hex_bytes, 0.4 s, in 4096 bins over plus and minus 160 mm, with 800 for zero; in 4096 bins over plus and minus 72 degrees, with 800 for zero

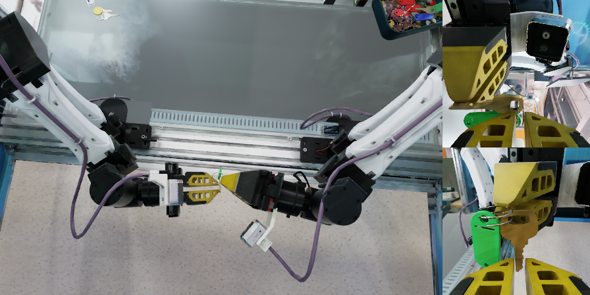R -14 556 36, 100 -2 6, 6 0 -100, 6. L 10 512 46, -96 1 27, -1 -100 0, 5. Camera 752, 0 98 20, 100 0 0

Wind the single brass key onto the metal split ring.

7F07288388868007FEFFF72D7FF83480177A7FDFFF
